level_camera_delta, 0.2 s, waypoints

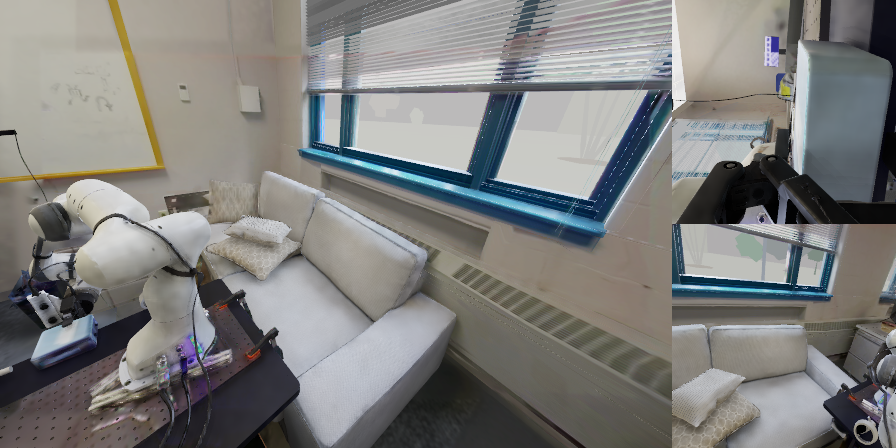R -811 659 493, 62 -1 -79, 0 100 -1, 67. Camera 1000, 2 44 90, 100 -4 0

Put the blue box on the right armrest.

R501500500501500500441
